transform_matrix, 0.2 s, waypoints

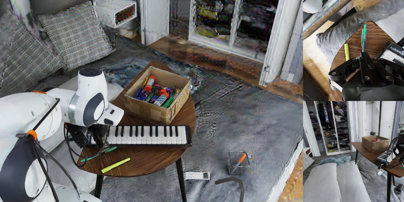R 307 77 50, -2 -2 -100, 56 83 -3, 8. Camera -334 -449 980, 68 34 -65, 45 -89 0
matrix: -0.827 0.562 -0.023 0.307 0.562 0.827 -0.018 0.077 0.009 -0.027 -1.000 0.050; gripper: 0.008

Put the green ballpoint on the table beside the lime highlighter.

matrix: -0.819 0.574 -0.007 0.304 0.574 0.819 -0.003 0.080 0.004 -0.006 -1.000 0.026; gripper: 0.000
